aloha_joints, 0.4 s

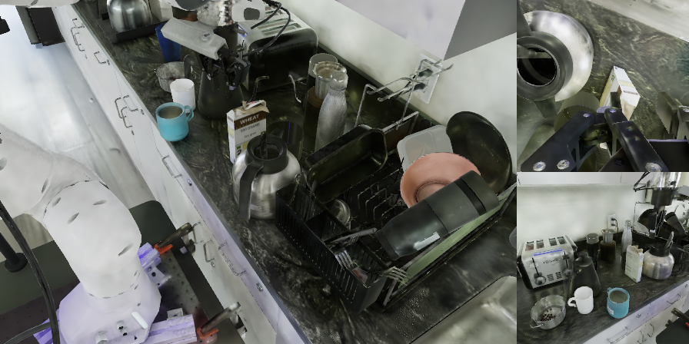R joints 11 -27 14 -138 9 112 -2, 365 191 265, 0 3 -100, -35 94 3, 40. Camera 21 -498 775, 38 59 -71, 85 -53 0
[0.187, -0.471, 0.243, -2.402, 0.150, 1.947, -0.040, 0.46]

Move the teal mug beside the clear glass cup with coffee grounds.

[0.241, -0.442, 0.334, -2.384, 0.176, 1.966, 0.031, 0.45]
